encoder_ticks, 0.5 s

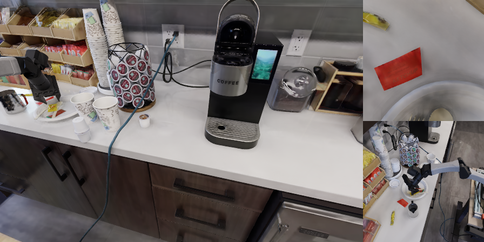R joints 18 155 142 -39 -20 -23, 586 231 35, 46 50 -74, 74 -68 0, 49. Camera 70 -580 453, 77 24 -59, 30 -95 0
2250,3810,3668,1606,1825,1790,49

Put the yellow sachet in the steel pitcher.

2254,3821,3661,1606,1825,1789,49
